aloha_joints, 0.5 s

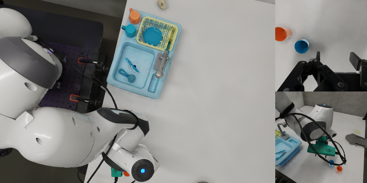R joints -26 30 -3 -126 -5 152 -38, 453 -256 125, -11 0 -99, -26 97 3, 67. Camera 434 -72 1053, -1 6 -100, 98 20 0
[-0.458, 0.531, -0.049, -2.206, -0.084, 2.645, -0.663, 0.76]

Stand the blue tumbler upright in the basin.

[-0.537, 0.730, -0.059, -1.949, -0.191, 2.604, -0.850, 0.76]
